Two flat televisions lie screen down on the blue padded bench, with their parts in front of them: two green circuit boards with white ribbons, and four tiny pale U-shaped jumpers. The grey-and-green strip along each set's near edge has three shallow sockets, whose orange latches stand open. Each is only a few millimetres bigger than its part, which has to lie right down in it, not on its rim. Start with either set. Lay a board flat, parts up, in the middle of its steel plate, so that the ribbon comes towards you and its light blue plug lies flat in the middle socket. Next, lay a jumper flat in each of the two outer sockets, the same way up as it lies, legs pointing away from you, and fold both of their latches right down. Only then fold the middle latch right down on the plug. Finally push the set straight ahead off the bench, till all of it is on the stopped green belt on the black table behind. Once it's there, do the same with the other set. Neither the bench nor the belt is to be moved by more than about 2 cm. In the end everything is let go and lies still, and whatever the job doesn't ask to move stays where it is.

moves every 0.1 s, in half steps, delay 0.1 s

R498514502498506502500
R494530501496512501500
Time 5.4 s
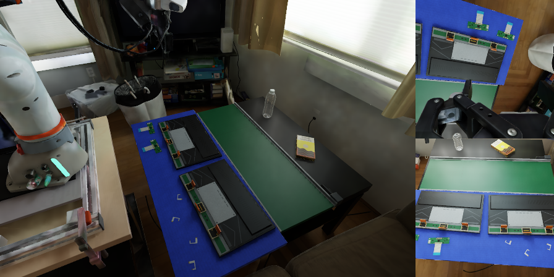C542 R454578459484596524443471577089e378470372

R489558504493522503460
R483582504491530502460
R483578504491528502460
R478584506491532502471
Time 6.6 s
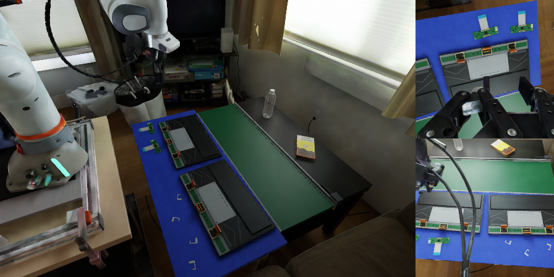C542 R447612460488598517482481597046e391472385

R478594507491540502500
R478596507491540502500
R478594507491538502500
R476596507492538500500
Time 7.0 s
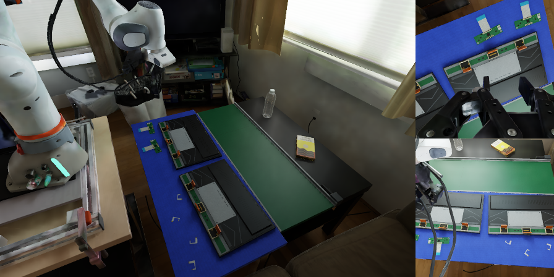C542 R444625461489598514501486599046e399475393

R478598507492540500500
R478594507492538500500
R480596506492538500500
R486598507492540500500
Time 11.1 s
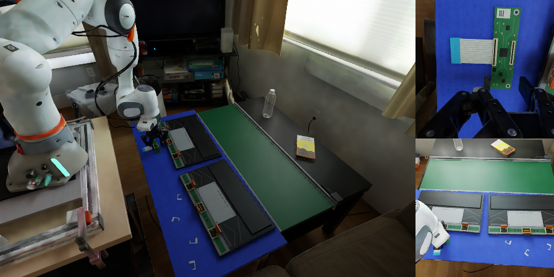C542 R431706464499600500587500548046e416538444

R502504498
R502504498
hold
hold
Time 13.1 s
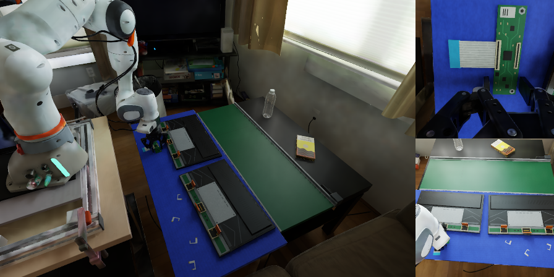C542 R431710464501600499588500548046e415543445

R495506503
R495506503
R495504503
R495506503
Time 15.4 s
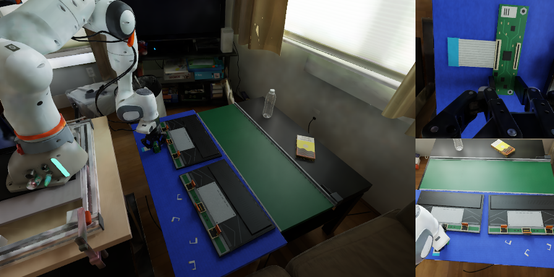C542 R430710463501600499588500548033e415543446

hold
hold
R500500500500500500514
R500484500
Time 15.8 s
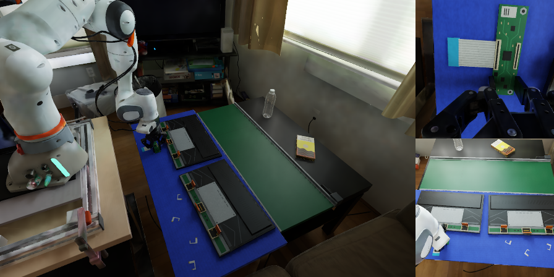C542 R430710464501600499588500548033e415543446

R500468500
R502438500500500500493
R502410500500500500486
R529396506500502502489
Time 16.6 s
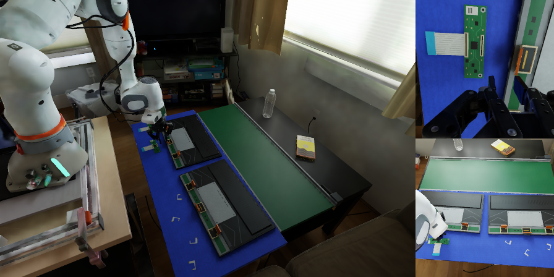C542 R442697468504600500589496546032e412532445

R557482512498502508500
R562492517498500508500
R567496523498500508500
R568502525498500508500
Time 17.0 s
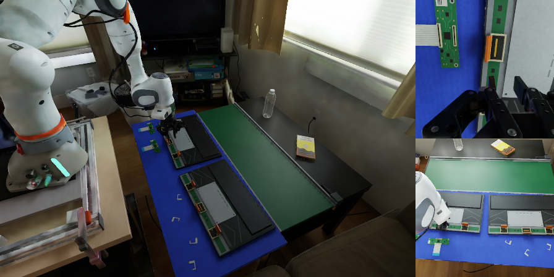C542 R453693470503600501590497543032e413529444

R546506516497500505500
R540514513497500505500
R533518509497498505500
R525518507497498505500
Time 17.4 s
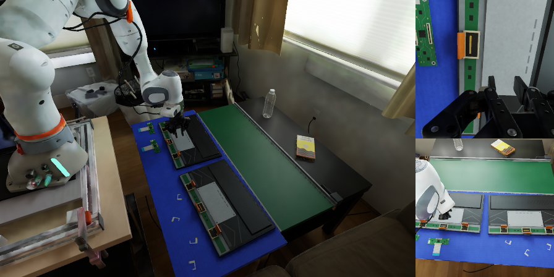C542 R462693473502600501591497542032e414531443

R523522505497498505500
R520524504497498505500
R516524501497498505500
R510526500497498505500
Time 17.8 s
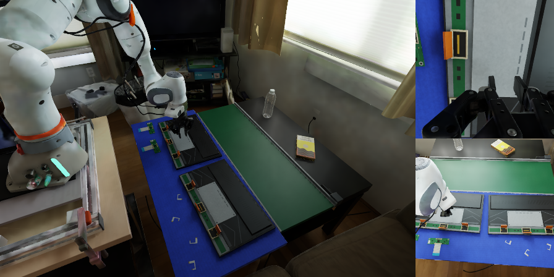C542 R466695475503600501591497542032e415534444

R502526498496500507500
R499526496498500508500
R499520496498498508500
R497516495498498508500
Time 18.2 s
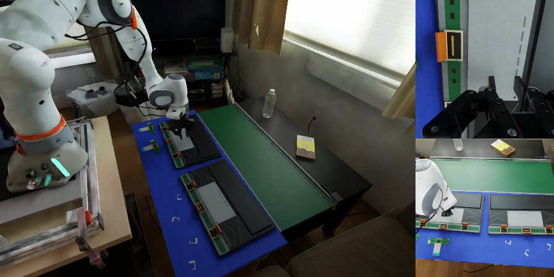C542 R467698475503600501591497541032e415537444

R497510495499498506500
R497508497499498506500
R495508497499498506500
R495508497499498506500
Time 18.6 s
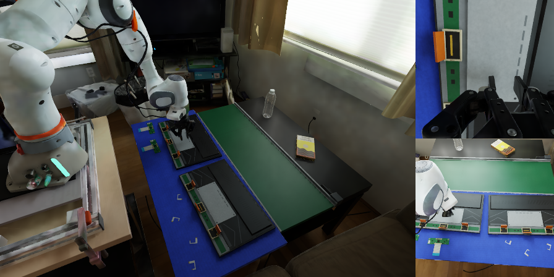C542 R467699475503600500591497541032e415538445

R495508497499498506500
R495508497499500506500
R495506497499500506500
R495506497499500506500
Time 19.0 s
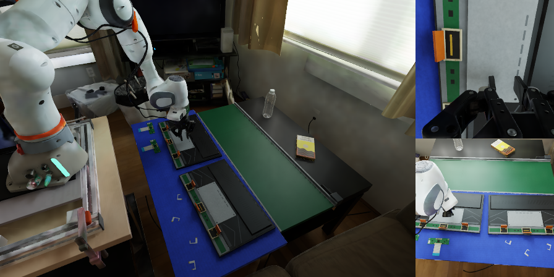C542 R467700475503600500591498542032e416539445

R495506497499498506500
R497506497
R498504500
R498504502
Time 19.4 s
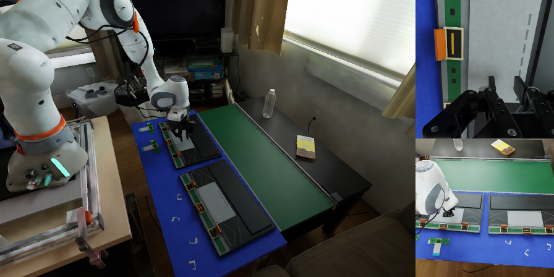C542 R467700474501600499591500542032e416539444

R495502503
R493502505
R495502503
hold
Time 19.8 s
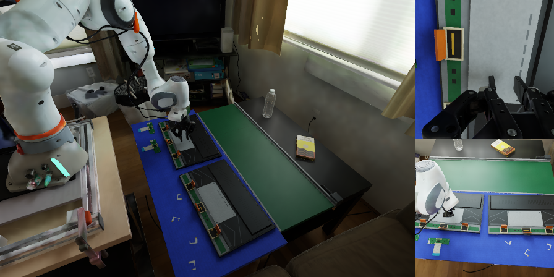C542 R467701474500600499591500542032e417539444

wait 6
R498484500
R500468500
R477460493500500500514
R456454486500500500514
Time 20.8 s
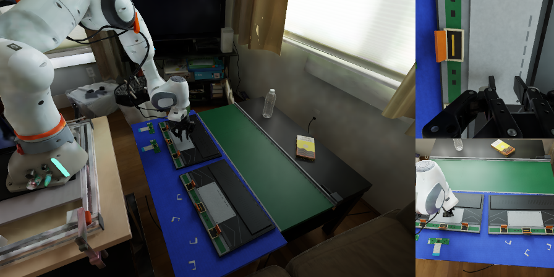C542 R467700475500600500591500542034e417539444

R425458476500500500510
R405462467
R404466463
R403470458
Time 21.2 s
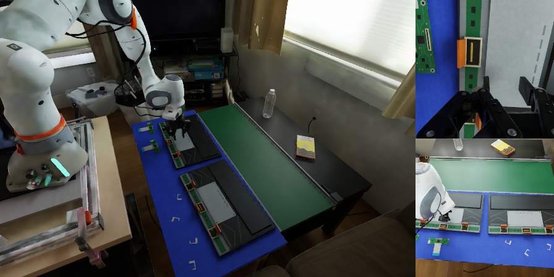C542 R458698474498600500591502542046e416535444

R405470455
R415470457
R418474456499496496500
R418478456499496496500
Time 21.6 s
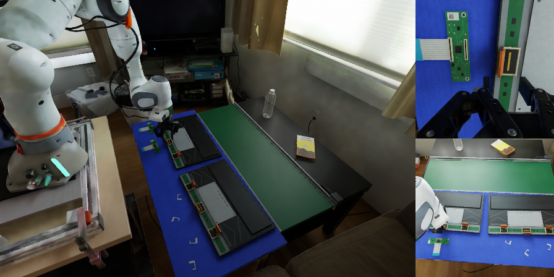C542 R444699471498600500591502541046e413532444

R439478460499496496500
R451492463499496496500
R464502466499496494500
R476504470499496494500
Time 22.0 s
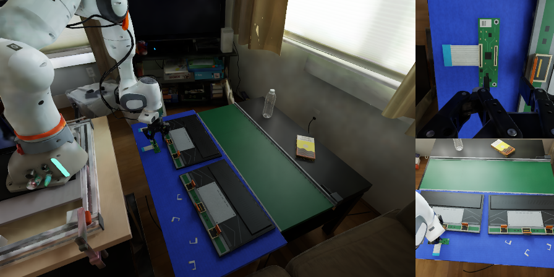C542 R433699468497600500591502542046e412532445

R488516471499496494500
R498524473499496494500
R503526476499498494500
R508520481499498494500
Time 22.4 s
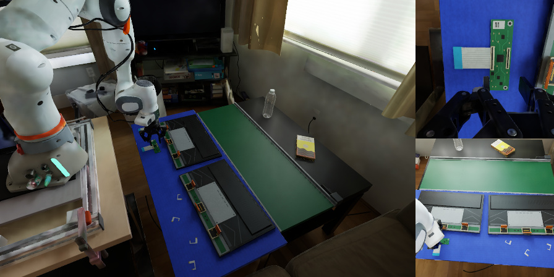C542 R429702466497600500591502542046e414534444

R511520486499498494500
R510518490499496494500
R510518492499496494500
R510514490499496494500
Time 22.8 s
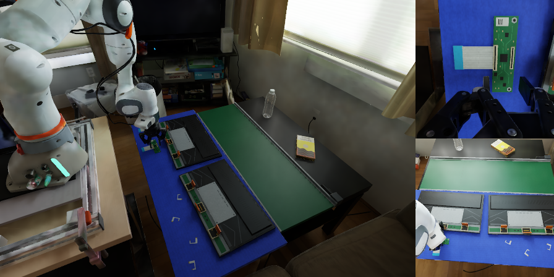C542 R429705465497600500591503542046e415537445

R510510490499496494500
R512506490499496494500
R512504490499496494500
R513504488499496494500
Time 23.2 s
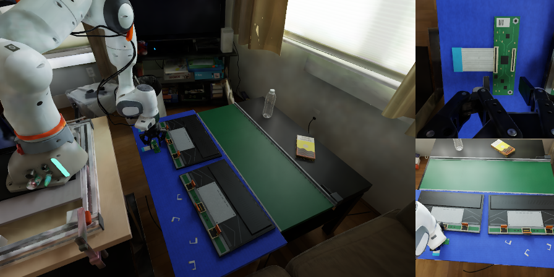C542 R428706466497600500591503542046e415538445

R511504488499496494500
R511504486499496494500
R511504488499496494500
R511502488499496494500
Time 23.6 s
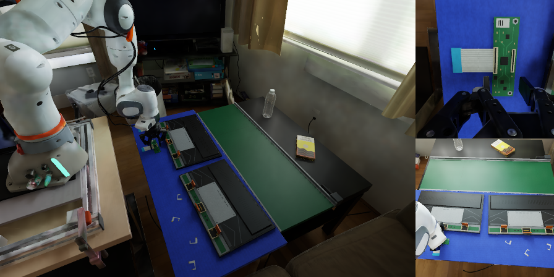C542 R429707466497600500591503542046e415539445

R511502488499496494500
R511502488499496494500
R511504488499496494500
R509504488499498496500
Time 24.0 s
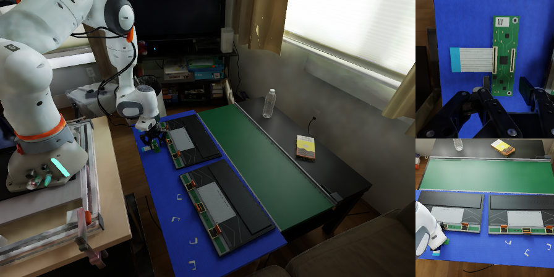C542 R429707466498600500591502542046e415539445

R504504491
R503502495
R505500497
R504498499
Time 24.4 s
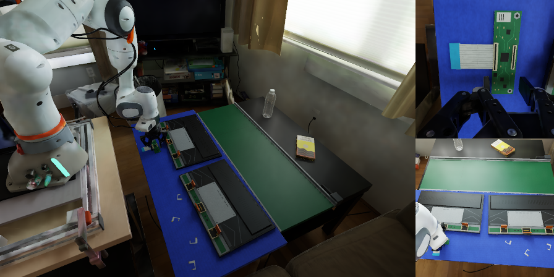C542 R429708465499600500590501543046e415540445

R504498499
hold
hold
hold
